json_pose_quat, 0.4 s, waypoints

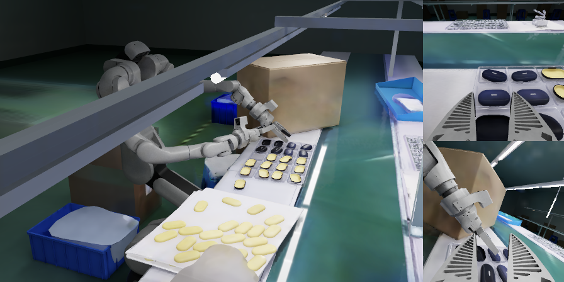R 526 309 143, 37 93 0, 88 -35 32, 67. L 608 453 54, 78 2 -62, 2 -100 0, 77. Camera 971 -1660 803, -33 88 -34, 94 35 0
{"right": {"position": [0.526, 0.309, 0.143], "rotation": [0.296, -0.510, -0.487, -0.644], "gripper": 0.067}, "left": {"position": [0.608, 0.453, 0.054], "rotation": [0.006, -0.901, -0.010, -0.434], "gripper": 0.077}}

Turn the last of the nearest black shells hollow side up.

{"right": {"gripper": 0.068}, "left": {"position": [0.616, 0.453, 0.054], "rotation": [0.007, -0.901, -0.011, -0.433], "gripper": 0.074}}
